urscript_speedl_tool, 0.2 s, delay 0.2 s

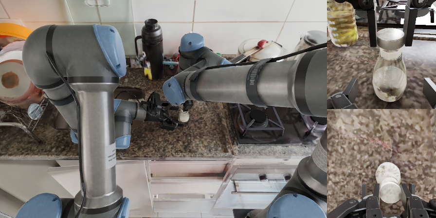R 84 663 579, 0 100 0, 17 0 -99, 31. L 71 731 576, 91 38 15, 16 0 -99, 87. Camera 758, -1 76 65, 100 1 0

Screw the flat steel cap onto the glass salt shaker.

speedl(in_tool([0.001, 0.002, 0.004, 0.00, 0.00, 0.00]), a=5) # right
rq_move(254) # right
speedl(in_tool([0.001, 0.001, 0.010, 0.00, 0.00, 0.00]), a=5) # left
rq_move(0) # left
